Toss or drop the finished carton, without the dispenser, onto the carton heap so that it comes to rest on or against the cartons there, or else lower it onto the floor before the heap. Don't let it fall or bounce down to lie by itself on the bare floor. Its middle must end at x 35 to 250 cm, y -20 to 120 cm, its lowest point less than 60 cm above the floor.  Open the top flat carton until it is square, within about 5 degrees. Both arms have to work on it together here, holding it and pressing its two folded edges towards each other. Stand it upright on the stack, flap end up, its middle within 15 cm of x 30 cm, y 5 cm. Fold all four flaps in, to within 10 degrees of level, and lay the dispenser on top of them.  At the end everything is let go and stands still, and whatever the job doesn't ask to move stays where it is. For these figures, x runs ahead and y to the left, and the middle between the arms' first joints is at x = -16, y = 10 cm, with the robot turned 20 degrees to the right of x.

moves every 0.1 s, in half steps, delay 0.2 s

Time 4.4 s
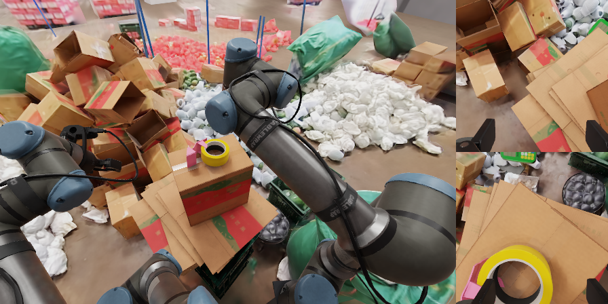C547 R500621379494599512587511452087 L398636351497588546600500507087

R387516468487520494500
R407516469489516493500
R432512474491514495500
R458508485496508497500
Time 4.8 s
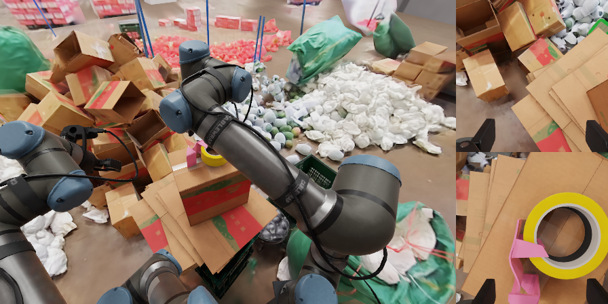C547 R477624374498600503580503440087 L398636351497588546600500507087

R483504494
R496500499
hold
hold
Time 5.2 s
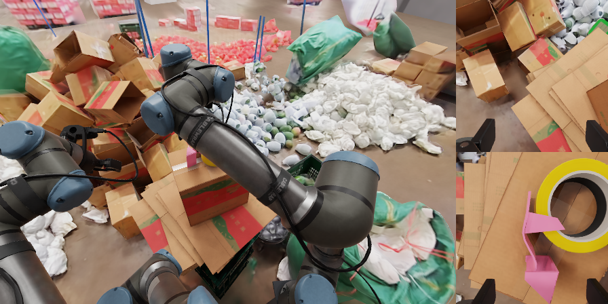C547 R470625371500600500577500436087 L398636351497588546600500507087

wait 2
R500512500500500500484
R500524500500500500484
R500534498500500500485
R502532498
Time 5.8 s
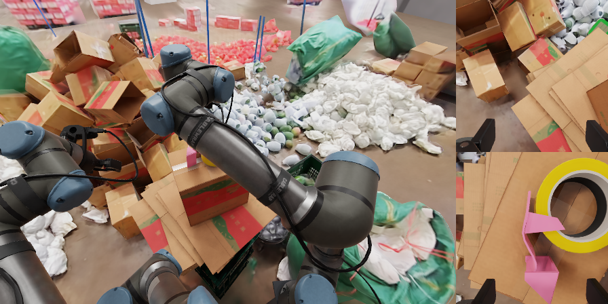C547 R470627371501600500577499436072 L398636351497588546600500507087

R502532498
R502530498
R500522498
R500520500
